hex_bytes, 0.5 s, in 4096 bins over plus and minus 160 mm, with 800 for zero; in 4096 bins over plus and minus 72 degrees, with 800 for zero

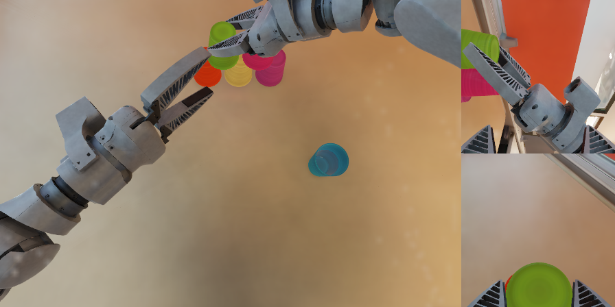R -1 477 367, -63 71 33, 46 0 89, 62. L -30 366 210, 68 7 73, -1 -99 11, 85. Camera 626, 4 97 23, 100 -4 0

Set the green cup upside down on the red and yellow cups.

7D67F58287F67FD7FE63F8008008008008008004AC
